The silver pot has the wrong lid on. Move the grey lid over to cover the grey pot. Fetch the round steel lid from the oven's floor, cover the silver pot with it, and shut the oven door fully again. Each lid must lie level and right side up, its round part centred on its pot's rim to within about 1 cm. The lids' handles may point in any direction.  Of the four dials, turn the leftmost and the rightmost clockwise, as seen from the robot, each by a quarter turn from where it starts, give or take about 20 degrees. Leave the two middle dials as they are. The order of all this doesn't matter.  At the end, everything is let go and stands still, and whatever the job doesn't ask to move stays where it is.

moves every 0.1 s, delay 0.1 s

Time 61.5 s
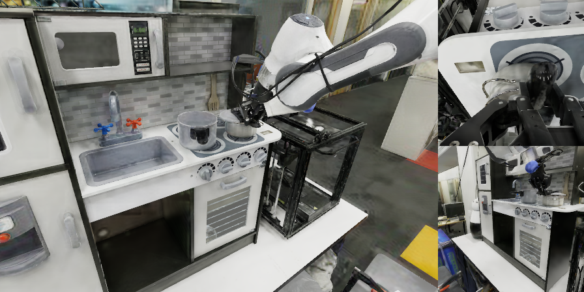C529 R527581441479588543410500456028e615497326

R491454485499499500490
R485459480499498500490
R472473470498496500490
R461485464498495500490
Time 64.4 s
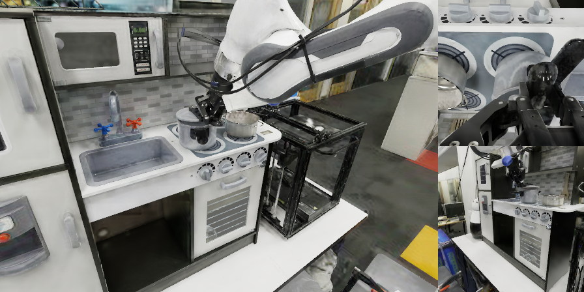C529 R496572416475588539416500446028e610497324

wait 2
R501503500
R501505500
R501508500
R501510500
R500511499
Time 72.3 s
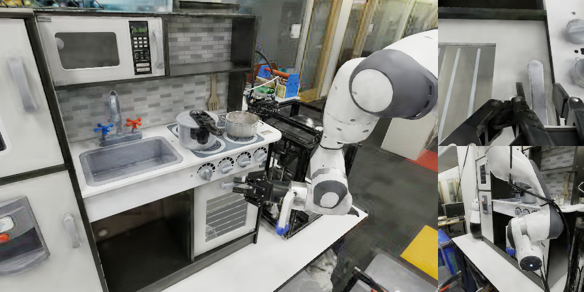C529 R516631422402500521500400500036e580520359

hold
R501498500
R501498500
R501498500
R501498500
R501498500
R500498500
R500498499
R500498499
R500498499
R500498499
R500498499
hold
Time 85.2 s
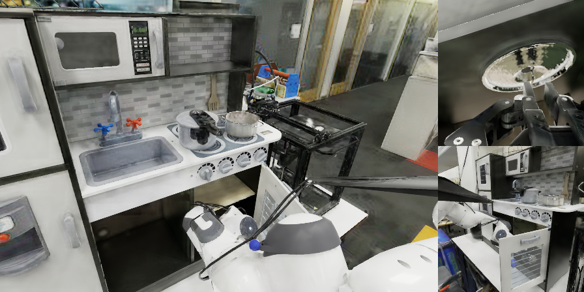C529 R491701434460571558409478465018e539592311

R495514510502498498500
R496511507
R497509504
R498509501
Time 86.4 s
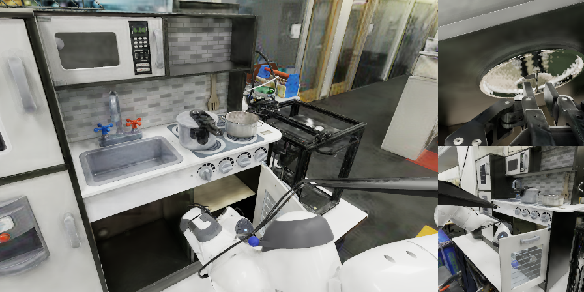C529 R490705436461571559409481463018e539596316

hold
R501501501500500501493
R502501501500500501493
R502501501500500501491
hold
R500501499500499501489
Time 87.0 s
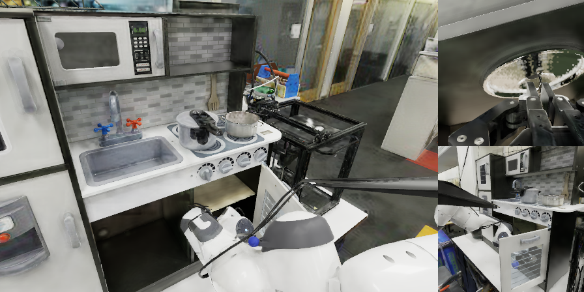C529 R490705437461571559409482463009e540596316

R499501499500499501493
R499501499500499501495e499498501
Re499497501
R499500498
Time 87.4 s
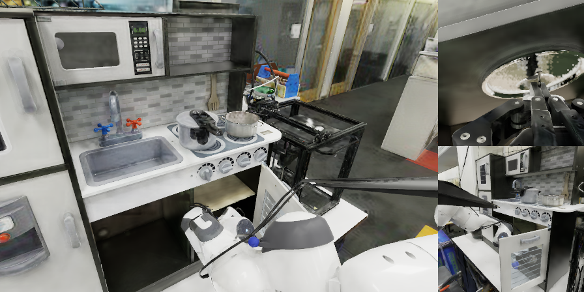C529 R491705437461570560409481463003e540596316

R499500498
R499500498
R499500498
R499500498
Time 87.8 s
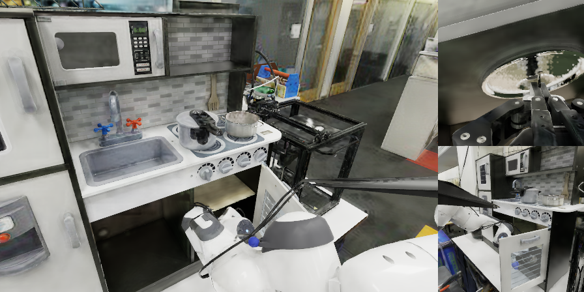C529 R491705437461570560409481462003e540596316

R499500498
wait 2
R503495492
R508489486
R514482479
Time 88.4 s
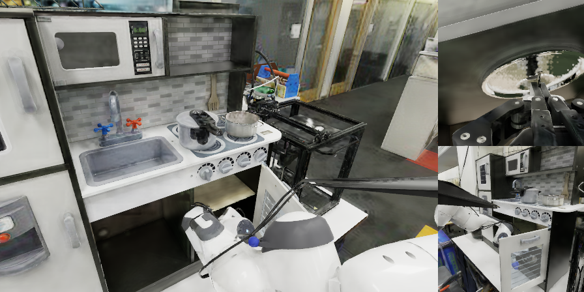C529 R491705437460570559409481462003e540596315

R520474473499500499498
R528462467498500498498
R534452463497501497498
R537445461496500497498
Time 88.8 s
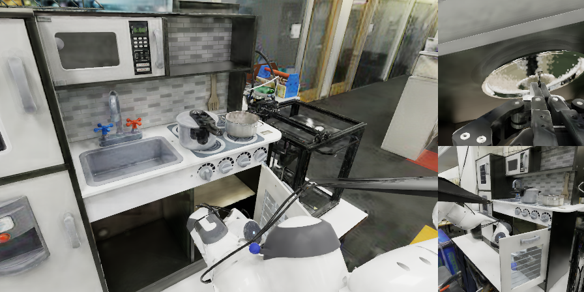C529 R496702432461571559410482461003e539592309

R539443460495498497498e504434454
R533437453494492497498e510431450
R528433447494488497498
R519429441495482498498
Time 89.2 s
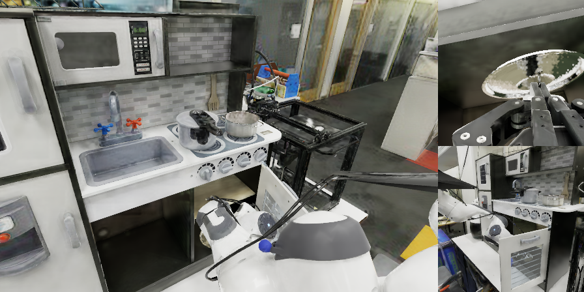C529 R503689423461574555411485457003e540578297

R511428436495478498498
R504430436496476499498
R500433438496475500498
R498436442495474500498
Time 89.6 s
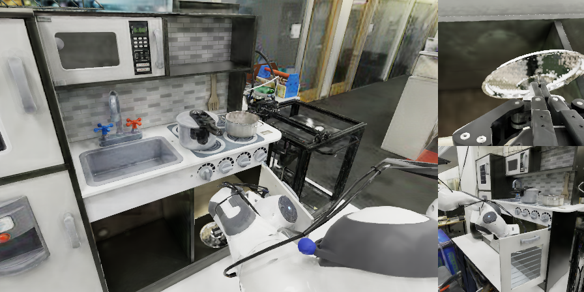C529 R503670408451575544423486438003e546562283

R498439446495473501498
R500439452495472501498
R502438457496471501498
R507438464496471501498
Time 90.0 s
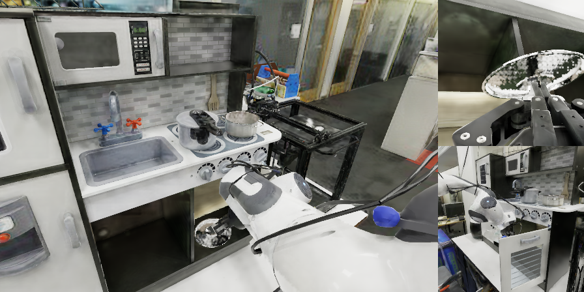C529 R499653395441576527444486418003e555547277

R510439469496471502498e537432516
R515439475495470502498e535435524
R517439480495469502498
R522436487495468503498
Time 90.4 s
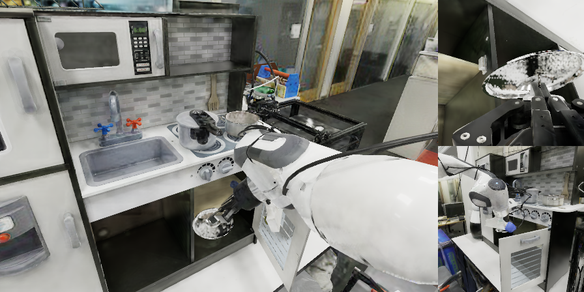C529 R500635388436576507473485405003e562533279

R525434493495467503498
R528435501495467503498
R528436509495468503498e525454559
R528435518496470503498e525456565
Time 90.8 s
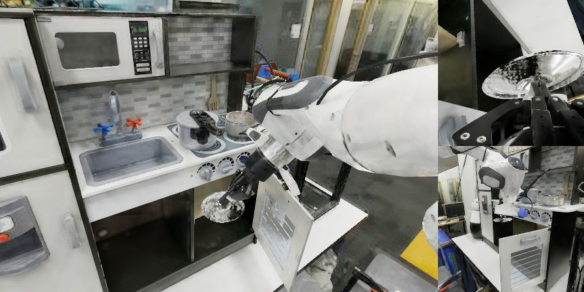C529 R507617386437576482507483402003e567521288

R527433523496471503498
R525432530495477503498
R524432536495481503498
R522437544496490502498
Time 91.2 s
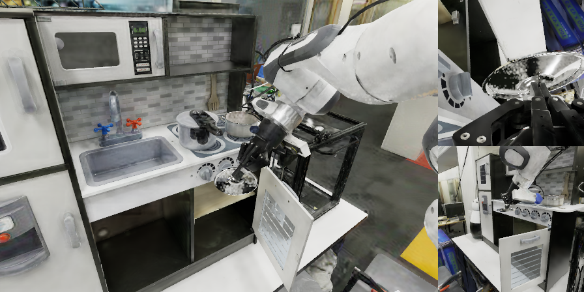C529 R516597394443573462537481409003e572512307

R520442548497496501498
R515451551497505500498
R512458553497511499498e525488536
R508466552496517498498e520491527
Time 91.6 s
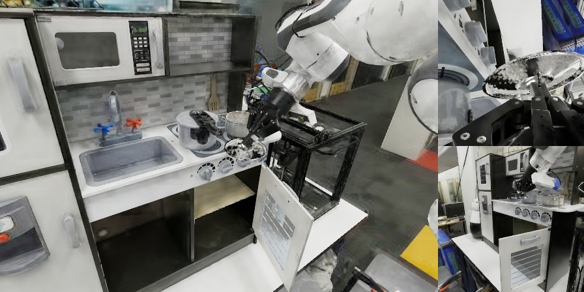C529 R520583408441571462538483409003e577508319

R505472551496521498498
R503477554497526498498
R500479556497529498498
R498481559497531499498
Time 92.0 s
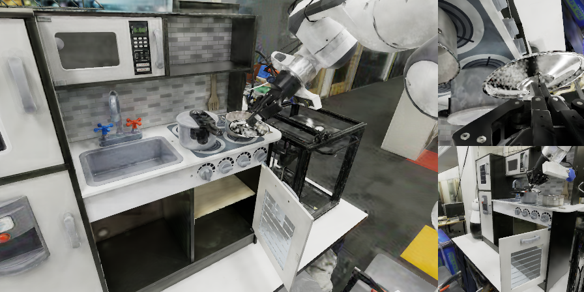C529 R523575424434570472521482404003e580506325

R499482561498533498498
R499485560498532498498
R499489558498531497498e490507506
R498498551498526497498e489508508
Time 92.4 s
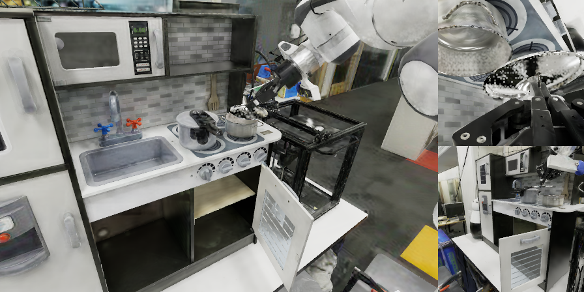C529 R523569440428569492494482402003e580507327

R496505544498522497498
R495513535498516498498
R494519529498512498498
R494521523498509498498
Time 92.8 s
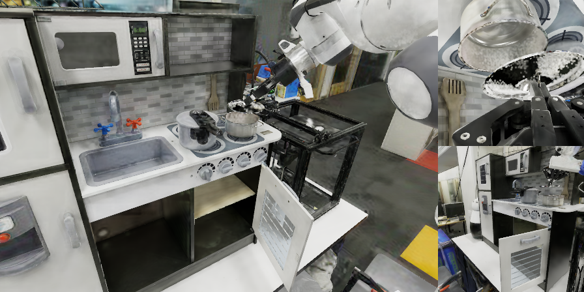C529 R522570451427569503479482404003e577509329

R494521519498507497498
R495516516498506497498
R496513515499505497498
R497507513499505498498
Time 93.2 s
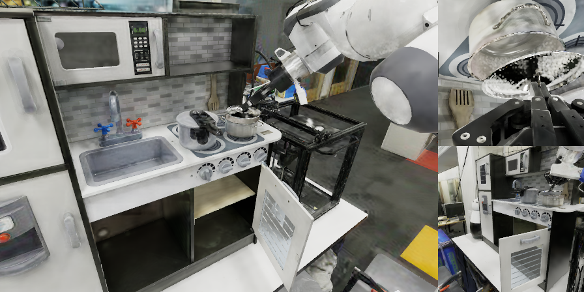C529 R521576454428569504476481405003e575511332

R498503511499505498498
R499501509500505498498
R499500508500505499498
R499500508500505499498
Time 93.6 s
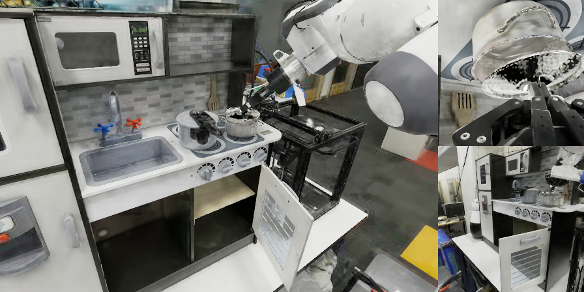C529 R521577455428570504475481405003e574512333

R499500507499504499498
R499500505499504499498
R498500504499503499498
R499500503
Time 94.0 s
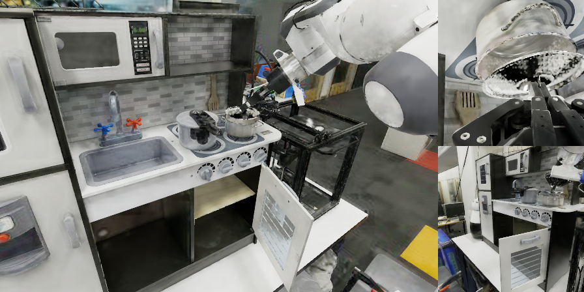C529 R520577456429570506473481406003e573512333

hold
hold
hold
hold
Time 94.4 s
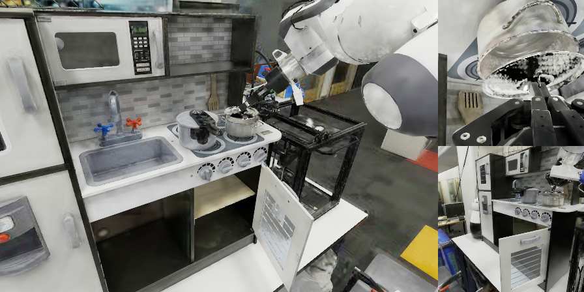C529 R520577457429570507471481406003e573512333

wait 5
R500503499
R501506499
R502509499
R502511500
R503512500
R503513500
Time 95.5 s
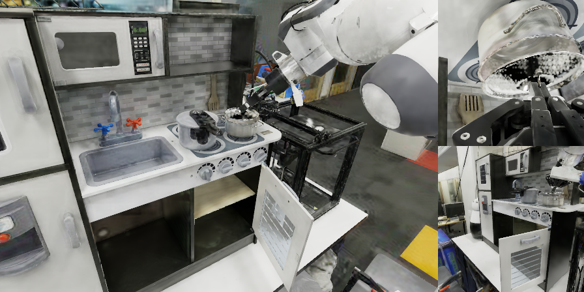C529 R520579457429571507471480406003e573513334

R503510500
R502508500
R502505500
R502504499
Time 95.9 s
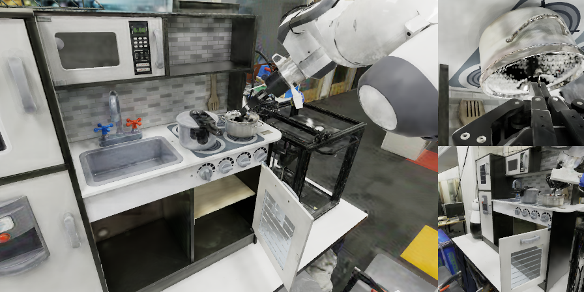C529 R520581457430571506471479407003e572513334

R502503499
R502503499
R501503499
R501502499
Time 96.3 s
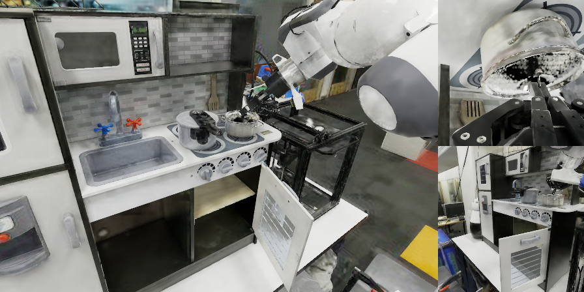C529 R521581457430571507471480406003e572513335

hold
hold
hold
hold
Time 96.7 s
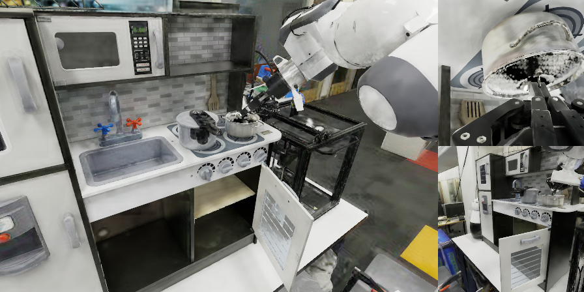C529 R521582457429570507472481406003e572513334

hold
hold
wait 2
R501499499500500500514
R501499499500500500512
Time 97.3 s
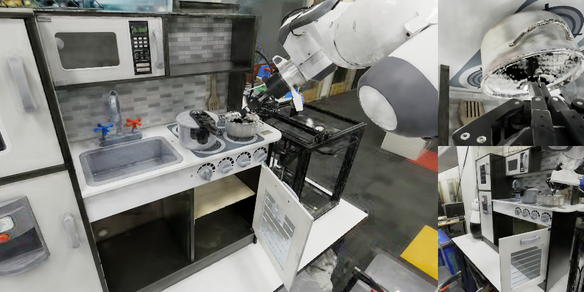C529 R521582457429570507472481406003e572513334

R501499499500500500510
hold
hold
hold
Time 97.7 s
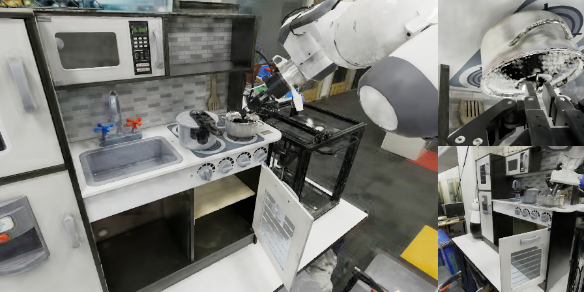C529 R521582457429570507471481406014e572513334

R504495499
R508490499
R516484497499500500500
R523480493498499500500
R532484484493498499500
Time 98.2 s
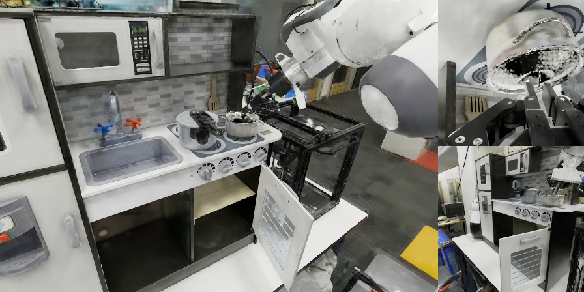C529 R523579458430570509470483406014e573512333

R537489475488497500500
R545497465483497499500
R549502459480498499500e534481500
R548514455479500498500e531483498
